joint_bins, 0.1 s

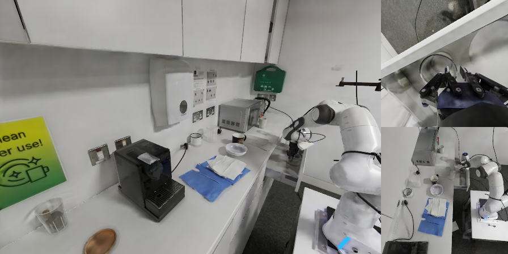R joints -64 45 -1 -95 -2 142 -38, 283 -628 -133, -3 -5 -100, 41 91 -6, 37. Camera 228 786 590, 60 -72 -36, -77 -64 -1

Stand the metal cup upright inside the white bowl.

128 128 128 128 128 128 128 106
